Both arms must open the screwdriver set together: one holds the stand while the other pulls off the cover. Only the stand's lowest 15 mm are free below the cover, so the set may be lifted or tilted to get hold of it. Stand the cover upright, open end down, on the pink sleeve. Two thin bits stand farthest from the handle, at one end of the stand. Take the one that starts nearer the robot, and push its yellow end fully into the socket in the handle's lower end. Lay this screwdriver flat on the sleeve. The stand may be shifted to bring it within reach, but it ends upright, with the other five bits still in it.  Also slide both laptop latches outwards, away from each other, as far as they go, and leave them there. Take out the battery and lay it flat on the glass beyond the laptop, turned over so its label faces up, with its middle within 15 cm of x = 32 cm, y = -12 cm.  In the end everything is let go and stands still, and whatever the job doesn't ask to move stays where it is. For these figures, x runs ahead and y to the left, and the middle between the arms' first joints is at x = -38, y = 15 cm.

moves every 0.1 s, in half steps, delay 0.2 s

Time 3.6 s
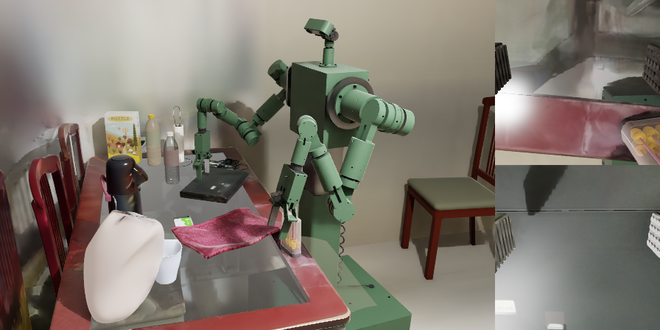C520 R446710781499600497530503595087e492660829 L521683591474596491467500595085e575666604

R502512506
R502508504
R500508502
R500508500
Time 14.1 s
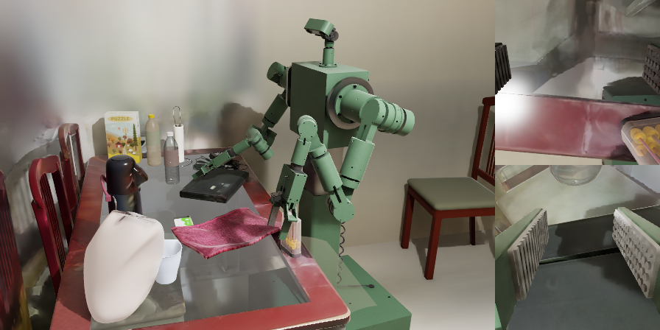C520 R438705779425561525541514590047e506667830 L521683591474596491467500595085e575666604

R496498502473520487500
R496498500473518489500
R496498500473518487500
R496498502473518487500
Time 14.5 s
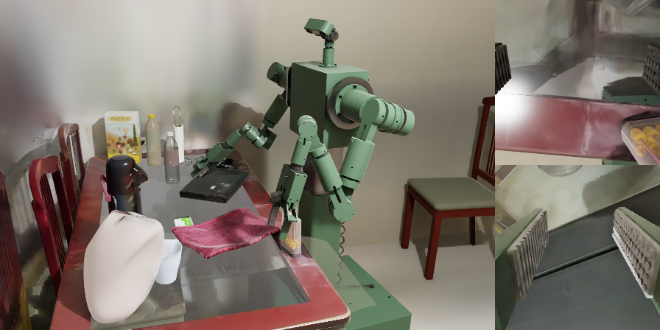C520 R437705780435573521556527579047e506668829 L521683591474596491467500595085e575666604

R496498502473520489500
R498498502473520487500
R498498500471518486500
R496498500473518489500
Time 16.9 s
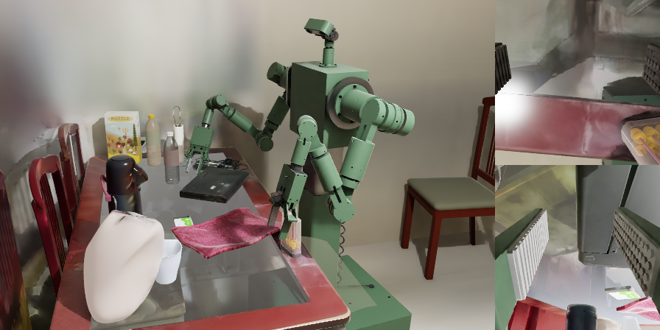C520 R434702780476581447595509471047e516674828 L521683591474596491467500595085e575666604

hold
R502502500514492505463
R504502500525484511463
R502500498527482513473
R502502498527482513493
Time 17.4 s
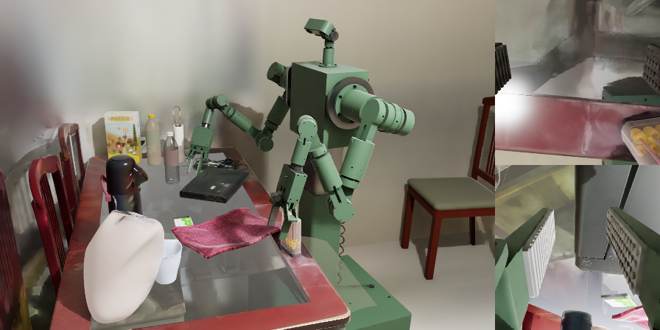C520 R434703780476584452596513476027e515673828 L521683591474596491467500595085e575666604

R504502498527480513507
R504502500527480513500
R502500500527480513500
R504500498527482513500
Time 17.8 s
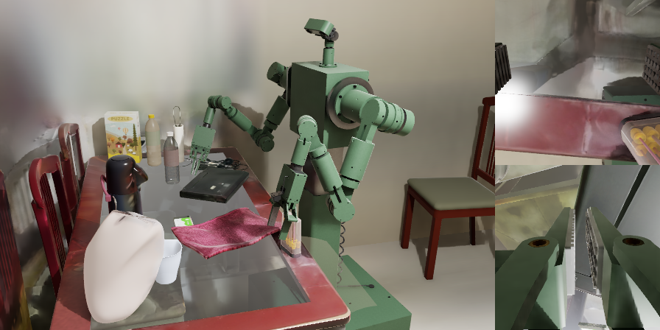C520 R435703780473590467596527494008e512672829 L521683591474596491467500595085e575666604

R502500498527482513500
R504502498527480511500
R502500500514490507500
R500500500514490509500
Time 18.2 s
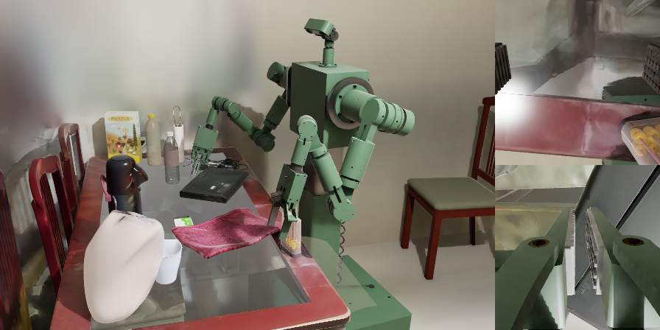C520 R436704780467593482592535515008e510671829 L521683591474596491467500595085e575666604

R502502500523484511500
R502502498518488507500
R502500498516488507500
R502500500523484511500
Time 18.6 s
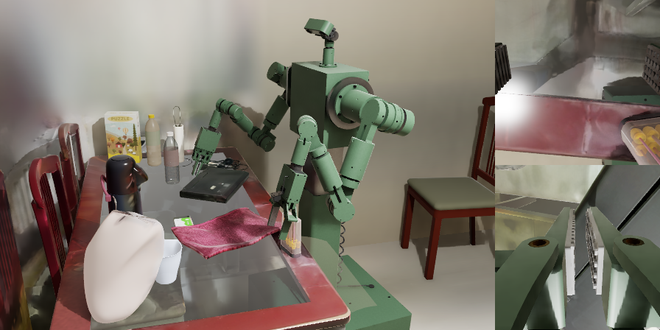C520 R436704780462592491588538528008e509670829 L521683591474596491467500595085e575666604

R502500500516490509500
R502500500516490507500
R502502500523484511500
R502500498516488509500
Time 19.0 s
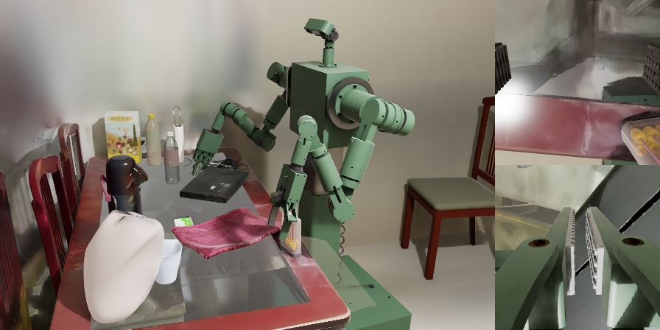C520 R437704780457590500582539541008e508669829 L521683591474596491467500595085e575666604

R504502498516488507500
R502500500523484511500
R502500500516490507500
hold
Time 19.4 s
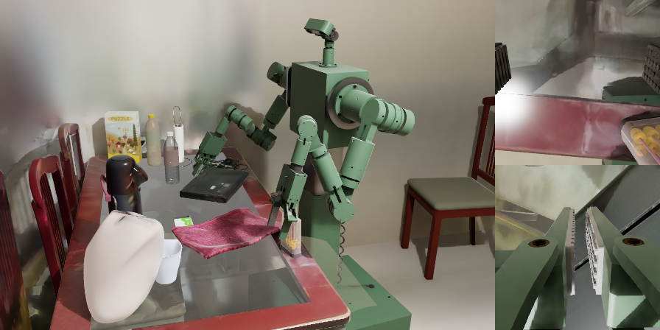C520 R437704780450586508574538556008e507669829 L521683591474596491467500595085e575666604

hold
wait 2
R500500498514492507500
R502500498525484511500
R504502498527480513500
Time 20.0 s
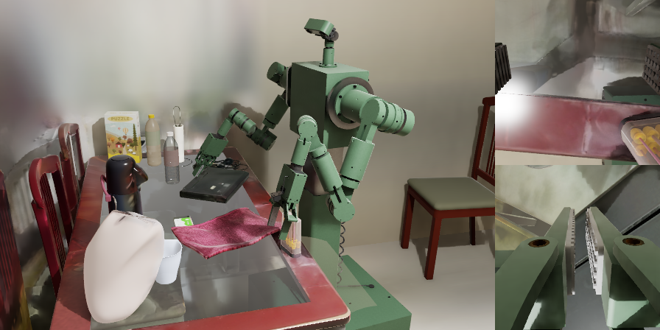C520 R437704780447584512571536561008e507668829 L521683591474596491467500595085e575666604

R504502500527480513500
R504502500527482513500
R502500498527482513500
R504500498527480511500
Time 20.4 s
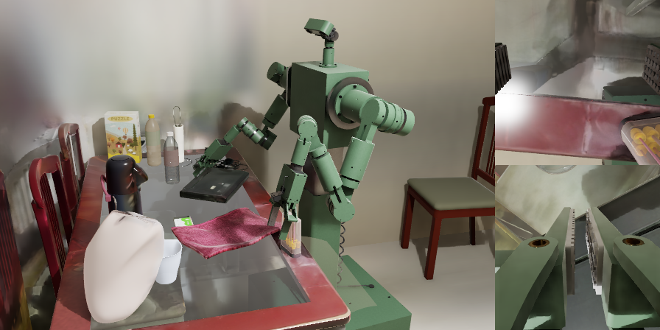C520 R438704779436575520557528577008e506668829 L521683591474596491467500595085e575666604

R504500498527480511500
R502502498527482513500
R502502498527482513500
R504500500527482513500
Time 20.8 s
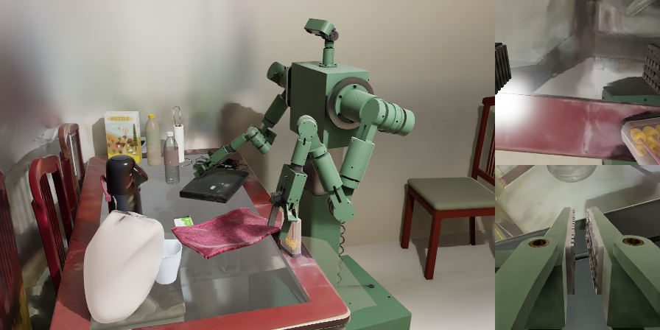C520 R438704779426563524543515589008e505667829 L521683591474596491467500595085e575666604

R504500500527482513500
R502510498516490507500
R500518500
R500516500
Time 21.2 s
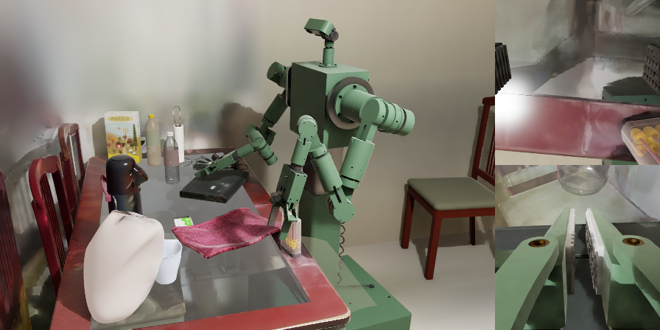C520 R439704779418551526530501595008e505667830 L521683591474596491467500595085e575666604

R500510500
R502506500
R502506500
R498504502
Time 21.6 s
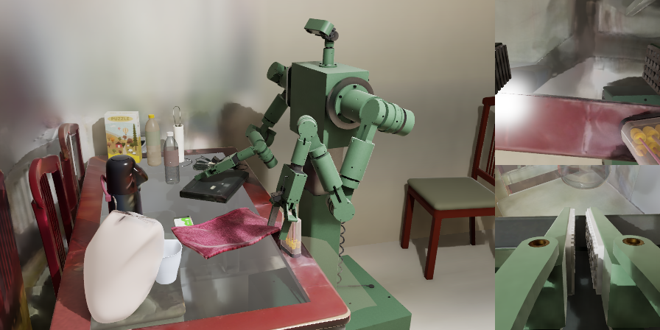C520 R439707778417550526530500595008e506667830 L521683591474596491467500595085e575666604

R494502504
R494502504
R494502504
R494502504
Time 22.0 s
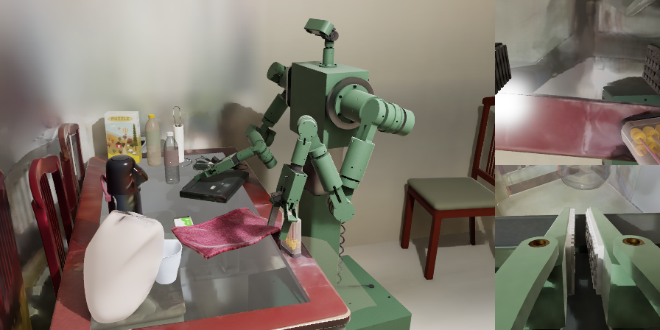C520 R438707779417550525530501596008e506667831 L521683591474596491467500595085e575666604

R494502502
R494504502
R494502504
R496502504
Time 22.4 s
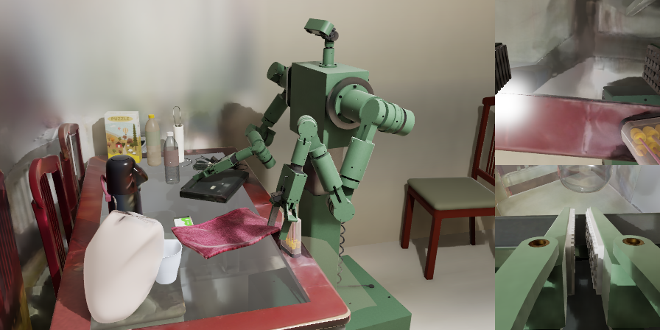C520 R437707779417550526530500595008e505667831 L521683591474596491467500595085e575666604

hold
R502496500
R504490500
R500490500488508493540
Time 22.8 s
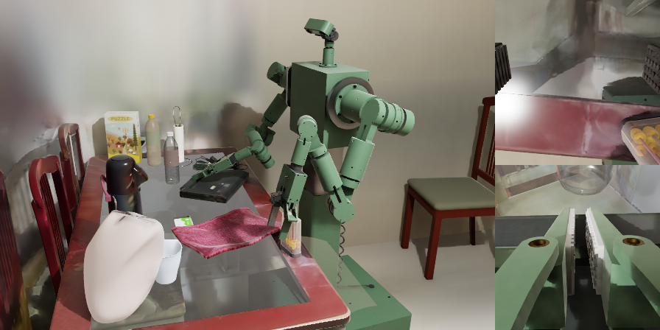C520 R436707780417550526530500595008e505666831 L521683591474596491467500595085e575666604

R496494502475516489540
R496496502473518489530
R498498502473518487511
R498498502471520486500
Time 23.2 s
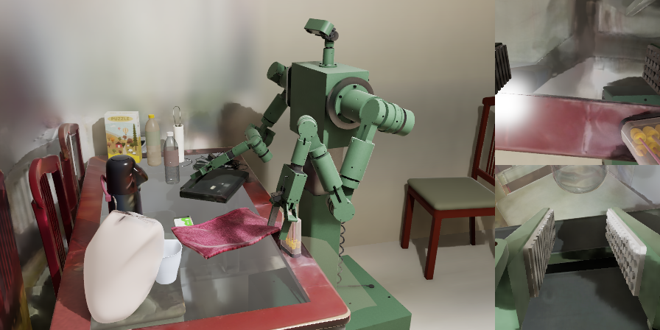C520 R436706780422558525537509592042e504666831 L521683591474596491467500595085e575666604

R498498502473520487500
R498496500473518487500
R498496500473518487500
R498498500473520487500
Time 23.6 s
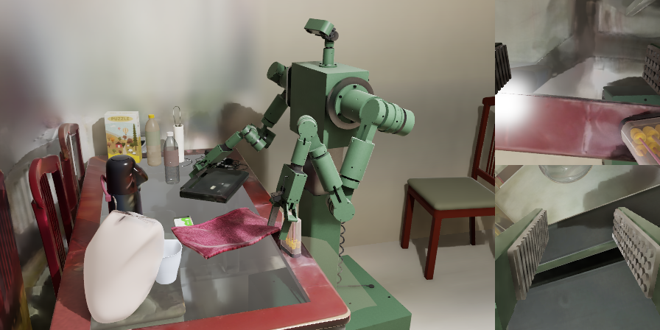C520 R435705780433571522552523582047e505667831 L521683591474596491467500595085e575666604

R498498500473520489500
R500498500471520488500
R500498500471518486500
R498498500473518487500
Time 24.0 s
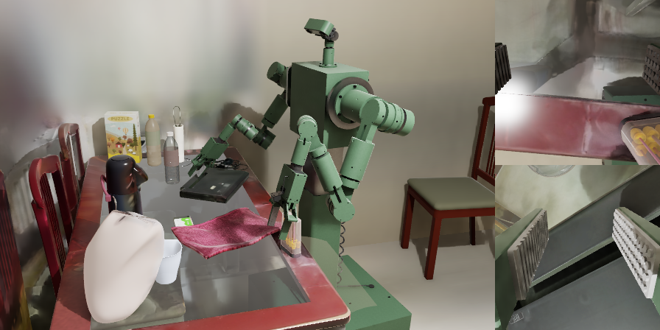C520 R435705780443581515566534567047e505667830 L521683591474596491467500595085e575666604

R498498502473520487500
R500498500473520487500
R500498500473518489500
R498498500473518489500
